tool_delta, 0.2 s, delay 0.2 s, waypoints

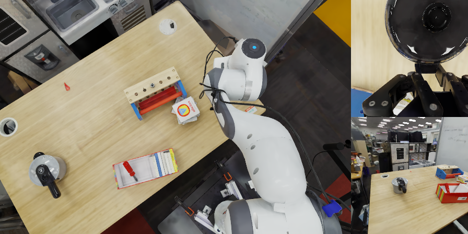R 223 911 324, 1 100 5, 66 3 -75, 27. Camera 1044, 0 98 19, 100 0 0

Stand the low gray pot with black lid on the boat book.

R498508495497501503473
